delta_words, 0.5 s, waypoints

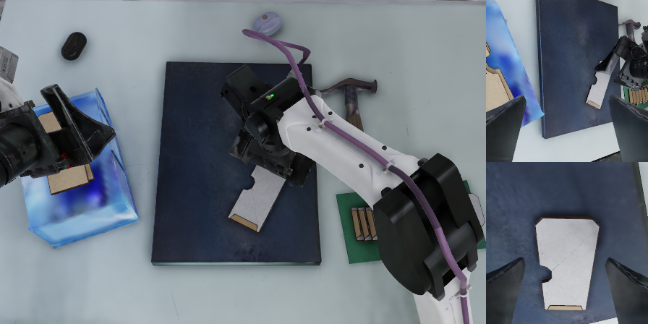R 50 827 340, 12 96 24, 90 0 -44, 83. L -223 616 300, 35 54 76, 87 -50 -4, 85. Camera 880, 0 92 39, 100 0 0

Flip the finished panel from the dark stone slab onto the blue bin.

R left 4 down 8 away 2 tipaway 1 cw 1 open 1
